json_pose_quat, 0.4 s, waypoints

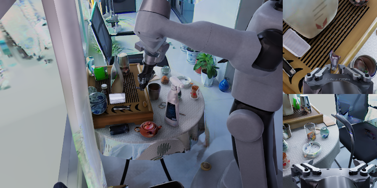R 296 -322 150, 77 23 -59, 28 -96 -1, 101. L 512 120 107, 25 -3 -97, -13 -99 0, 20. Camera -102 963 867, 47 -64 -61, -81 -59 -1
{"right": {"position": [0.296, -0.322, 0.150], "rotation": [0.068, -0.883, -0.124, -0.448], "gripper": 0.101}, "left": {"position": [0.512, 0.120, 0.107], "rotation": [0.008, 0.990, -0.064, 0.129], "gripper": 0.020}}

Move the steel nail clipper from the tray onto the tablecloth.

{"left": {"position": [0.498, -0.014, 0.107], "rotation": [0.001, 0.991, 0.004, 0.134], "gripper": 0.000}}
